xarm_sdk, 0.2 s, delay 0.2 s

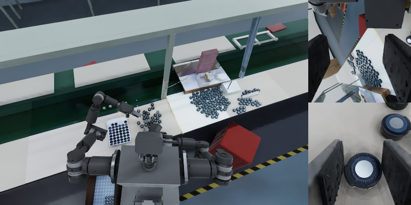R 335 64 27, 36 61 -70, 86 -50 1, 29. L 370 96 257, -23 -84 -49, 34 40 -85, 42. Camera -134 -15 1278, 52 0 -86, 2 -100 1
right.set_servo_cartesian([335.3, 63.7, 27.3, 179.1, -45.3, 60.4])
right.set_gripper_position(291)
left.set_servo_cartesian([370.1, 96.0, 257.1, -119.9, 11.3, 158.5])
left.set_gripper_position(416)

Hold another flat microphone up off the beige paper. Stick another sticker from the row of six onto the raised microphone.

right.set_servo_cartesian([335.6, 63.1, 25.5, 179.1, -45.2, 60.4])
right.set_gripper_position(439)
left.set_servo_cartesian([371.2, 97.1, 256.9, -137.2, 16.0, 149.2])
left.set_gripper_position(414)
